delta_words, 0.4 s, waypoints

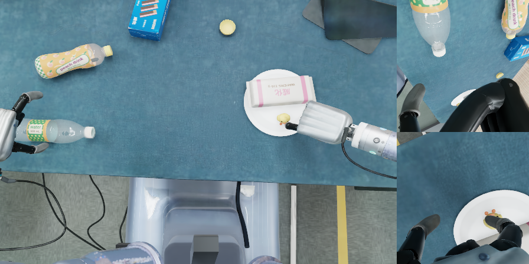R 268 775 150, 1 100 3, -93 0 36, 63, tips 6 85 129, -3 137 144, -12 77 84, -30 81 77, -49 79 77. L -371 668 153, 56 75 35, 0 -42 91, 101, tips 7 63 137, 13 155 141, 24 86 75, 39 85 65, 53 88 52. Camera 849, -1 98 19, 100 1 0

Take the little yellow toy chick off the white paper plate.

R left 39 down 22 away 45 tipaway 0 close 3
